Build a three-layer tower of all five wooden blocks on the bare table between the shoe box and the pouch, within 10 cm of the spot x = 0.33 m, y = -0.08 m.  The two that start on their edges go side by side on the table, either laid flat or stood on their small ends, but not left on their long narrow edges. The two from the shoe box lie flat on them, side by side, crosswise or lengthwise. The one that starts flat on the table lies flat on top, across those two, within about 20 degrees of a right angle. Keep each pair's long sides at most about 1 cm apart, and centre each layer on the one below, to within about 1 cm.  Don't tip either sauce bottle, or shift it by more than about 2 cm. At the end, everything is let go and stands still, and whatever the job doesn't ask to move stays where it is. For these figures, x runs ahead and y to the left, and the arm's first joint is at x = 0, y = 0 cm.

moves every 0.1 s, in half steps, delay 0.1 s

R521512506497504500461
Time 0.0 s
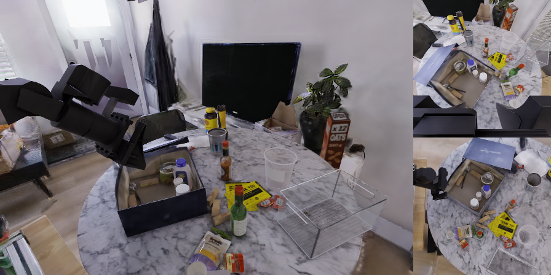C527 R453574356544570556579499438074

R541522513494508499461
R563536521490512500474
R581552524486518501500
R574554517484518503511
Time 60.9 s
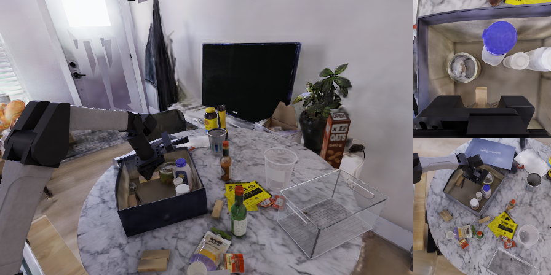C527 R440619401522595522536513408023

R516446386490448498490
R512452392490448498490
R509460413493456498490
R506464412493454498490
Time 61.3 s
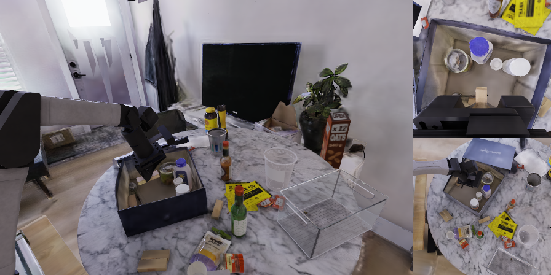C527 R444611387519595525555511417023

R504468407494454499490
R502474411493458501490
R505476408494458499490
R505478405494454499490
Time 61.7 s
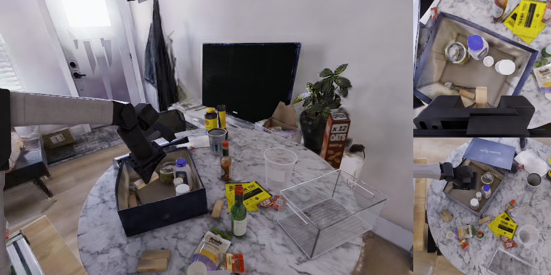C527 R447605377516594529570510429023

R500486412493460501490
R503492409494458502490
R502500405494454502490
R498506409493458504490
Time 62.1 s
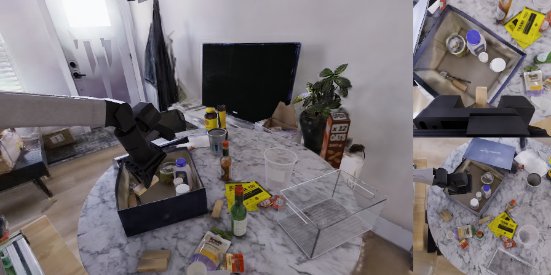C527 R450603365512594532582509443023

R500508405493456504490
R500510405495452504490
R494512414494458505490
R493526415492456506490
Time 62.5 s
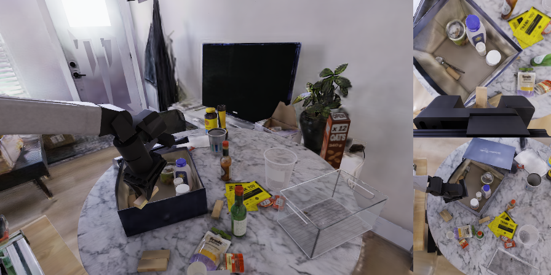C527 R454604353506594532590508458023

R491540420492452506490
R486542426492458506490
R490552431491460505490
R493560441493458504490
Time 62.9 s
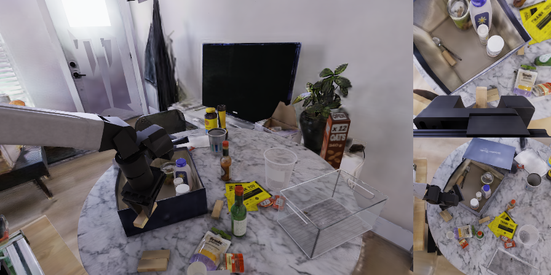C527 R455610343499595530596509475023

R494564448494458502490
R499570454494462502490
R502572465496468501490
R501572473495474504490
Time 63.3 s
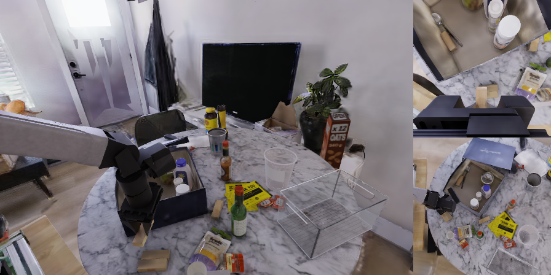C527 R455618336493596527599509492023

R499566477495478504490
R499546483497484503490
R497540487497488503490
R494538487497492503490
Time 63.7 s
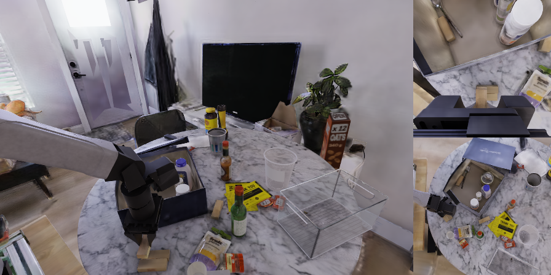C527 R456624334492596525600509500023

R491542486497494505490
R489544483495496507490
R489542483495496507490
R487540485497498505490
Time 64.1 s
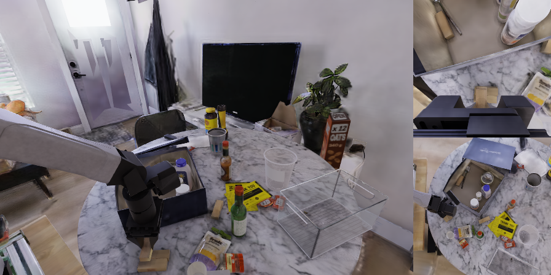C527 R456628334491596525600508502022

R487538485495498507490
R487534485495498507490
R489528486495498507490
R489522486497498505490
